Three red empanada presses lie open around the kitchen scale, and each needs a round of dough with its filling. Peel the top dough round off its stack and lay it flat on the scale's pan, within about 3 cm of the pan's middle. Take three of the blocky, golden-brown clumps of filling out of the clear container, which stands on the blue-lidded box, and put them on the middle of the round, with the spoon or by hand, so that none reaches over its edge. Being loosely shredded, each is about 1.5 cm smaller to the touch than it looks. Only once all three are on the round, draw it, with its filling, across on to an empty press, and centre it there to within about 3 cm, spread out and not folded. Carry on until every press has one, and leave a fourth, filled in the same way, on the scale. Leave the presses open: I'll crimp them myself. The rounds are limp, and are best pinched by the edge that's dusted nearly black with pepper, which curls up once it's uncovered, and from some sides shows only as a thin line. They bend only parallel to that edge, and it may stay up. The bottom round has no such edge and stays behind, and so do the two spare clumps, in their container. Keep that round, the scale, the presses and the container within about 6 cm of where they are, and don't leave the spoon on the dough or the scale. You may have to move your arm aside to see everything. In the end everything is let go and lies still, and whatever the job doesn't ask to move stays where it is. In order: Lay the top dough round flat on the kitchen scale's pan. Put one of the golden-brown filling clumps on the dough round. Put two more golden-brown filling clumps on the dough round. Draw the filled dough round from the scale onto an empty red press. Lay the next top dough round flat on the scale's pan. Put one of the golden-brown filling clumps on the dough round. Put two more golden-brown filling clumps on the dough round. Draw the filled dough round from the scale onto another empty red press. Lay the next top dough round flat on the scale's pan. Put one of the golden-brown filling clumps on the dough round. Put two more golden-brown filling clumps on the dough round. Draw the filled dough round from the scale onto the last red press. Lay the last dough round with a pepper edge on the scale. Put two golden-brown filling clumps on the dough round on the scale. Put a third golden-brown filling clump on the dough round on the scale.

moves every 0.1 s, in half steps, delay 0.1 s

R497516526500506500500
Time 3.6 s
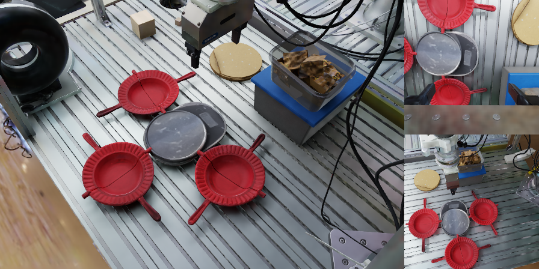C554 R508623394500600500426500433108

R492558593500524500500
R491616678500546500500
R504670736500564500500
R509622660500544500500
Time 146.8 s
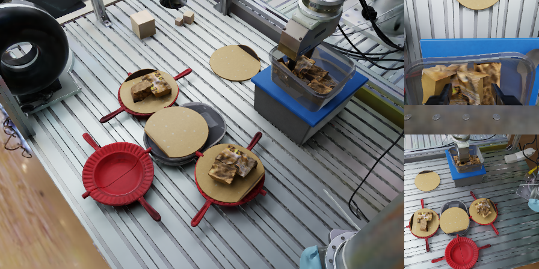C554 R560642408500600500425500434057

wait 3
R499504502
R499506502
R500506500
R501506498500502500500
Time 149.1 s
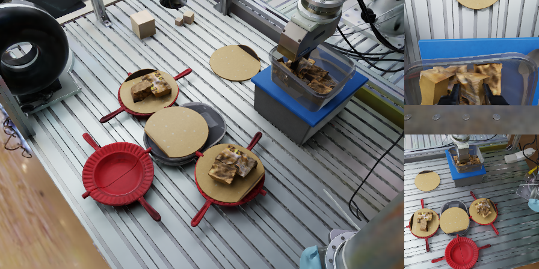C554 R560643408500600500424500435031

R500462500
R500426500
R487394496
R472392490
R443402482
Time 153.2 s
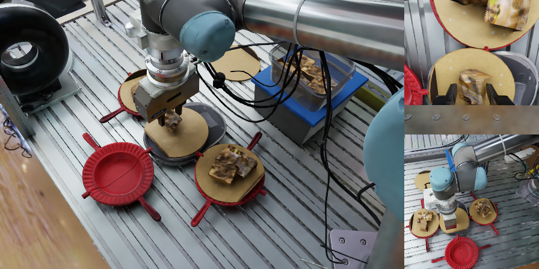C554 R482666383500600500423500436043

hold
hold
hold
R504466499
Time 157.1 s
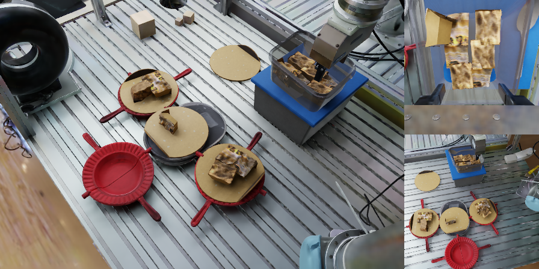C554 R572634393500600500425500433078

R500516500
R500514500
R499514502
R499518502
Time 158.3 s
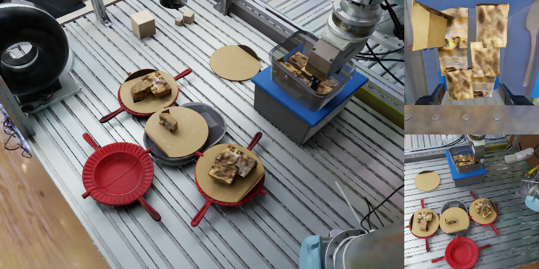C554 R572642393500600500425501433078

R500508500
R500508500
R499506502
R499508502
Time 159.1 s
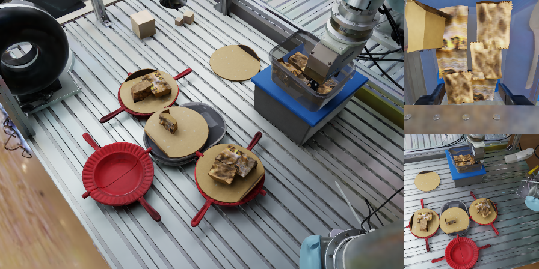C554 R572645393500600500425500433078

R499506502
R499506502
R499508502
R500506500
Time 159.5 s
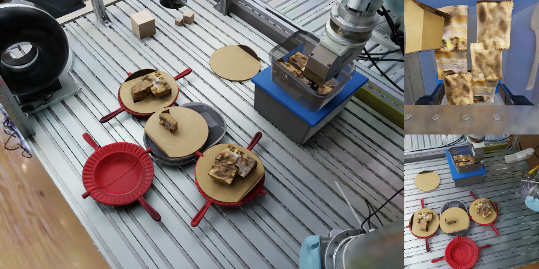C554 R572646393500600500425501433078

R500504500
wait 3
R500504500
R500506500
R500506500
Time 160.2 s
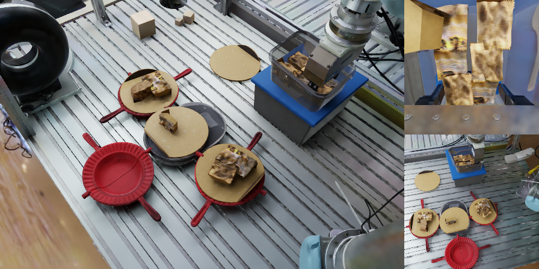C554 R572646393500600500425501433078

R500506500
R500506500
R500506500
R500506500499498502500
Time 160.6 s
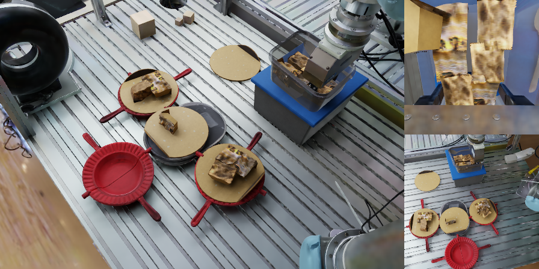C554 R572647393500600500425501433078

R498506499
R500504500
hold
hold
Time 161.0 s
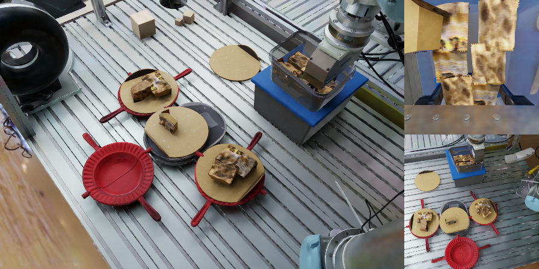C554 R572648393500600500426500433078

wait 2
R500500500498500499460
R500500500500500500460
R499500502500500500460
R499500502500500500460
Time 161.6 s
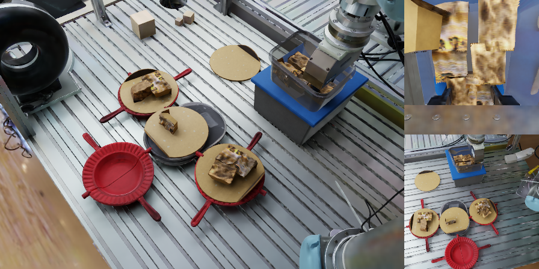C554 R572648393500600500426500433051

R500500500500500500460
R500498500500500500460
R500500500500500500460
hold
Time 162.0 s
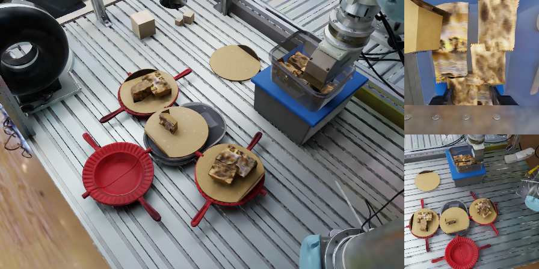C554 R572648393500600500426500433049

R500468500
R500436500
R499402502
R498396499
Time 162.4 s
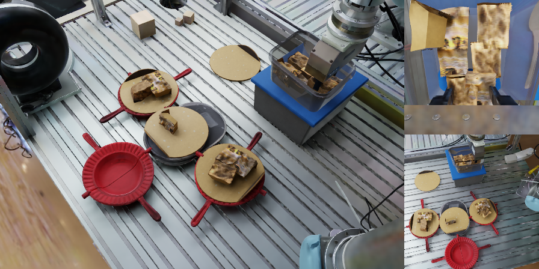C554 R572641393500600499426499433048

R478398496501502498490
R457406490
R433418485500504500490
R424426483
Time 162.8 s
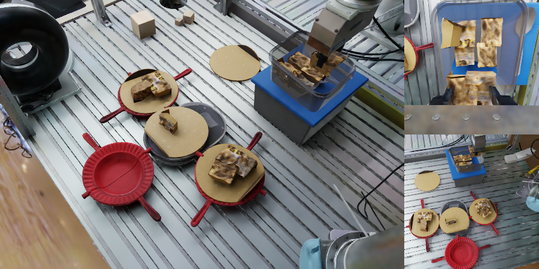C554 R567623392500600500425500434048

R416432482500504500490
R418432483
R449458490
R481484495
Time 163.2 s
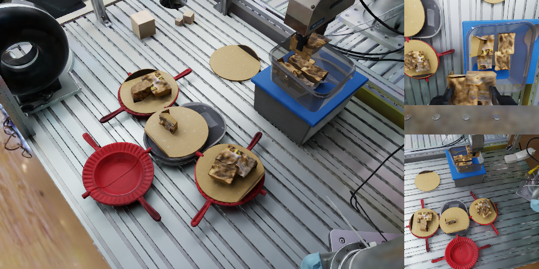C554 R553610389500600500424500435048

R500500500
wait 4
R484512504
R438544512
R375590514
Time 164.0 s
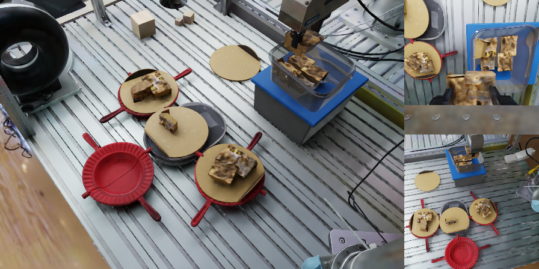C554 R550610389500600500424500435048

R319632501500502500490
R287658475
R280668442
R297660417
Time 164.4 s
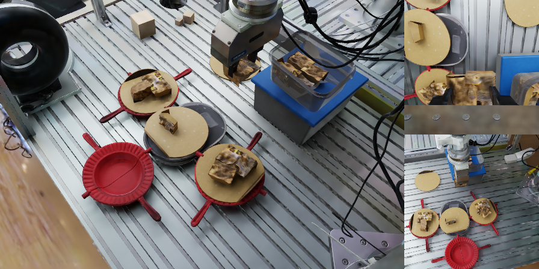C554 R517634388500600500423500436048

R338634412
R398588434
R457540467
R490512491
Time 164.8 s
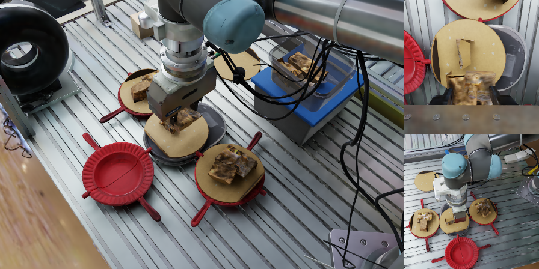C554 R490656375500600500423500436048

hold
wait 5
R500512500
R500524500
R500522500
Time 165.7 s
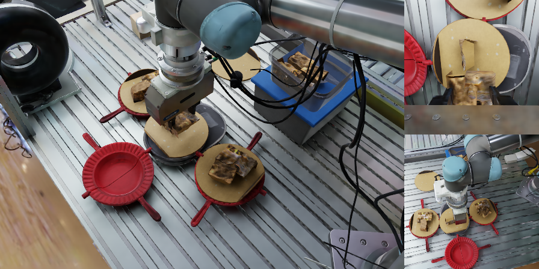C554 R490658374500600500423500436048

R500520500
R500524500
R500522500
R500520500
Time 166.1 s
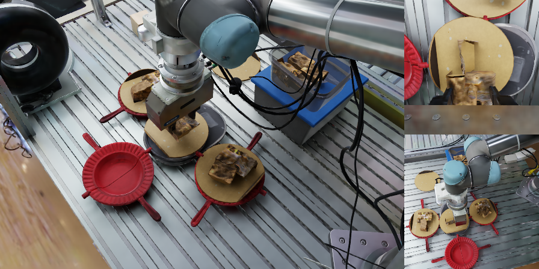C554 R490662374500600500423500436048

R500520500
R500522500
R500516500
R500506500500500500515
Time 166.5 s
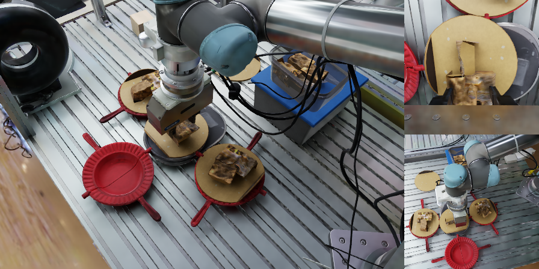C554 R490666374500600500423500436048

R500502500500500500515
R500500500500500500512
hold
hold
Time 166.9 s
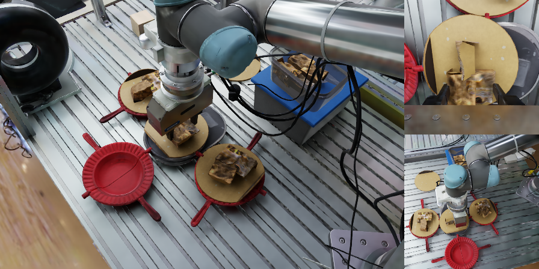C554 R490667374500600500423500436062

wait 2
R495470496
R489440495
R461422485500500500468
R436428476502500501468
